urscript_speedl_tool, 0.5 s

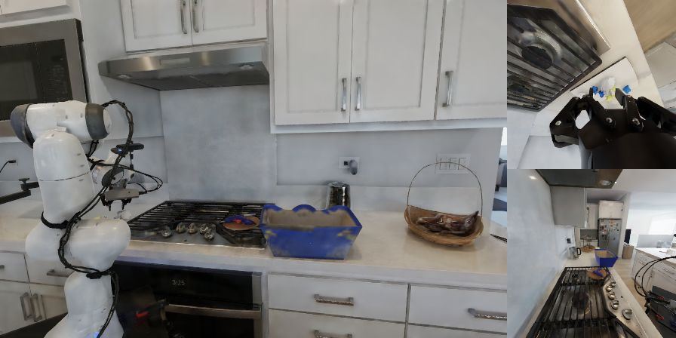R -699 376 1180, -34 87 36, -81 -8 -58, 52. Camera 519, 0 17 99, 100 3 0

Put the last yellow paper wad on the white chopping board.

speedl(in_tool([0.121, -0.215, -0.146, 0.43, 0.19, 0.90]), a=5)
rq_move(81)
